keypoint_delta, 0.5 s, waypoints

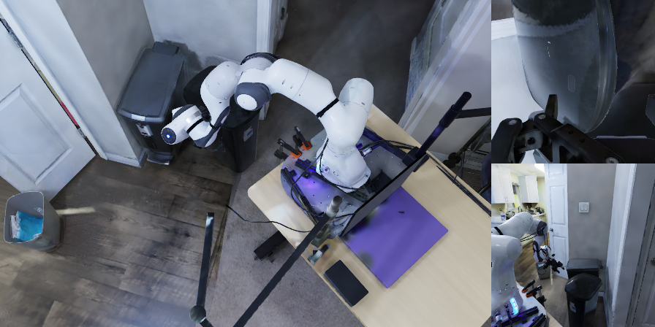R -223 1639 1056, 27 70 66, -46 70 -55, 88. Camera 1510, -1 89 45, 100 1 0

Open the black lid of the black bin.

R526618541484438524512470552
